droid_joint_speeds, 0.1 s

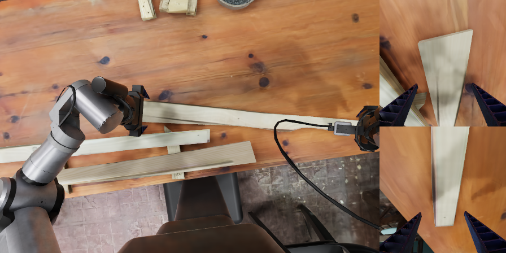R joints -58 -102 105 -98 -77 37 -143, 181 -592 37, -4 -21 -98, 98 -21 0, 77. L joints -44 43 -42 -96 63 86 -37, 348 123 39, -3 -15 -99, 98 -22 0, 97. Camera 292 -43 791, -2 3 -100, -15 -99 -3

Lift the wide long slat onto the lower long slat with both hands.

[0.01, 0.01, 0.00, 0.02, -0.01, 0.00, 0.00, 0.26, -0.03, -0.02, -0.02, 0.03, 0.00, 0.01, 0.01, 0.05]
